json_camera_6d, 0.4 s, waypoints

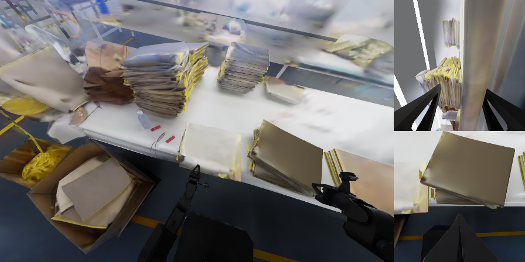R 520 242 495, 8 -6 99, 96 27 -6, 0. L 5 246 757, 32 -82 47, -7 47 88, 68. Base. Camera 810, 9 -50 -86
{"right": {"position": [0.520, 0.242, 0.495], "rotation": [0.268, -0.960, -0.081, 0.960, 0.273, -0.058], "gripper": 0.000}, "left": {"position": [0.005, 0.246, 0.757], "rotation": [0.946, 0.310, -0.096, -0.066, 0.475, 0.878], "gripper": 0.068}, "base": [0.000, 0.000, 0.000]}

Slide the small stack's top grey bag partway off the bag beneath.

{"right": {"position": [0.520, 0.242, 0.495], "rotation": [0.262, -0.962, -0.080, 0.962, 0.267, -0.052], "gripper": 0.000}, "left": {"position": [0.003, 0.248, 0.763], "rotation": [0.947, 0.307, -0.096, -0.066, 0.475, 0.877], "gripper": 0.076}, "base": [0.000, 0.000, -0.002]}
